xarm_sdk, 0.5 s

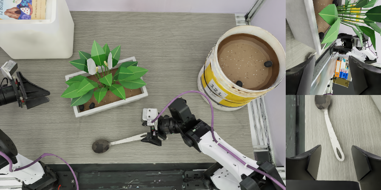R 173 -47 94, -1 87 -49, 99 -6 -12, 60. L 288 303 184, 41 -86 -31, 7 -31 95, 60. Camera 3 0 1054, 31 -4 -95, -1 -100 4
right.set_servo_cartesian([173.3, -46.7, 93.9, -165.9, -60.0, 74.2])
right.set_gripper_position(575)
left.set_servo_cartesian([287.5, 303.0, 184.5, 108.2, -4.2, 24.3])
left.set_gripper_position(569)

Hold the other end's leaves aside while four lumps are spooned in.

right.set_servo_cartesian([192.9, -44.6, 130.8, -174.4, -64.0, 79.7])
left.set_servo_cartesian([287.6, 303.1, 184.4, 108.3, -4.2, 24.3])
left.set_gripper_position(570)
